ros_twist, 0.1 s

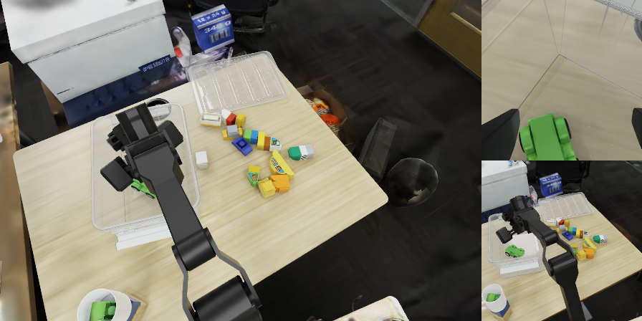R 560 115 150, 63 30 -72, 43 -90 -1, 68. Camera 152 5 749, 44 -17 -88, -37 -93 0

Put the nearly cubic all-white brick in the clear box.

twist: {linear: {x: -0.010, y: -0.200, z: 0.101}, angular: {x: 0.41, y: 0.21, z: -1.26}}
gripper: {position: 0.067}
